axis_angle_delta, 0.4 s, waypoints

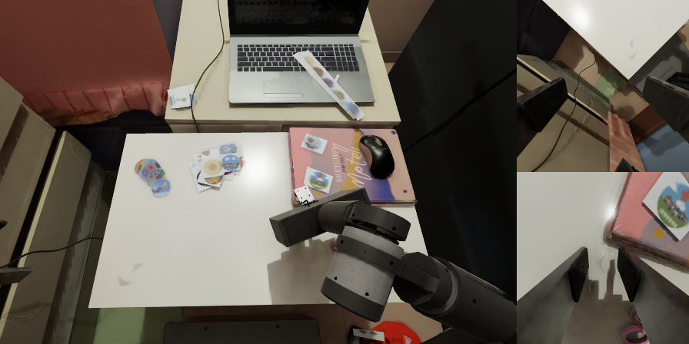R 464 -144 41, 29 10 -95, 34 -94 0, 31. L 375 326 192, 7 -7 -99, -75 -66 0, 86. Camera 313 -39 599, 41 -3 -91, -2 -100 2

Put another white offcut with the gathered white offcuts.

right position: -0.1 0.0 -2.6; rotation: 0.03 0.08 -1.00 0.6; gripper: 3.0
left gripper: 8.6
